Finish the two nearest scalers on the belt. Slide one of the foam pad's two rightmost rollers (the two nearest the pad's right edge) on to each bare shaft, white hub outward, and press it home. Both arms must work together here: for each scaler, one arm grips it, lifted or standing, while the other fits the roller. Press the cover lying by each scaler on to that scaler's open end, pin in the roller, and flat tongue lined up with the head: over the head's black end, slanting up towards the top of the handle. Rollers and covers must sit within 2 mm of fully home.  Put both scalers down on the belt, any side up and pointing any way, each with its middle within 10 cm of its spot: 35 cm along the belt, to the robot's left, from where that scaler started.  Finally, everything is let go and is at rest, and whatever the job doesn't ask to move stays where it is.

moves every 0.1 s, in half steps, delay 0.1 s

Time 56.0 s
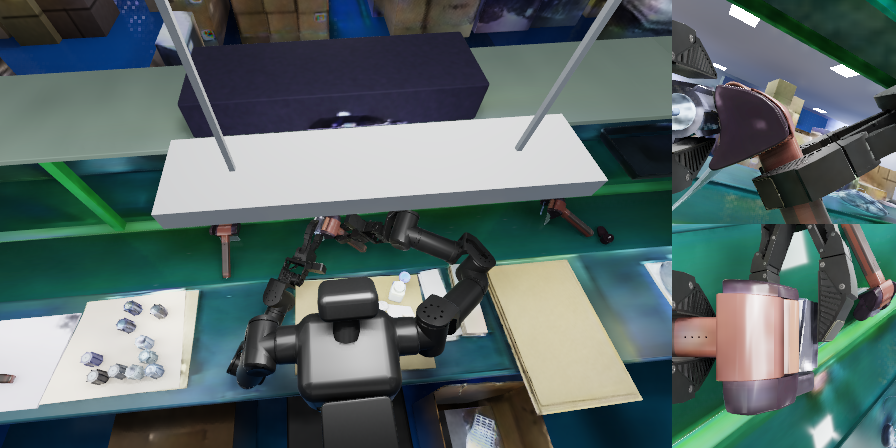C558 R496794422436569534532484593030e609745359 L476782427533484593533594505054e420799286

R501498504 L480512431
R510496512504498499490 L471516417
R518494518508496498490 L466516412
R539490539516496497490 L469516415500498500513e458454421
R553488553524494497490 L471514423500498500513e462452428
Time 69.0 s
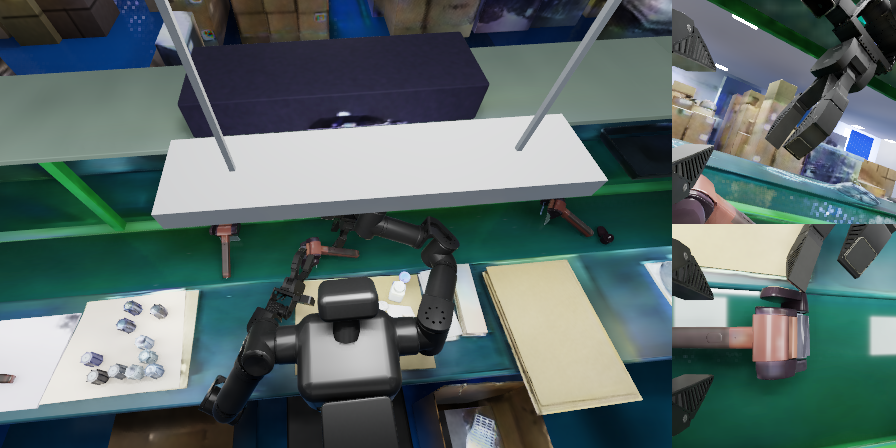C558 R493792414465594498491499600067e582743374 L466787398532484593533594505067e409787260

hold
hold
hold
hold
hold
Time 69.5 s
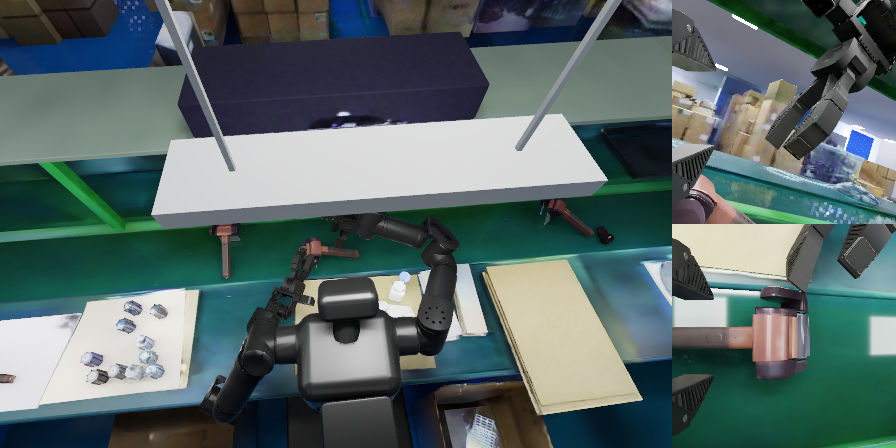C558 R493792414465594498491499600067e582743374 L466787398532484593533594505067e409787260

done
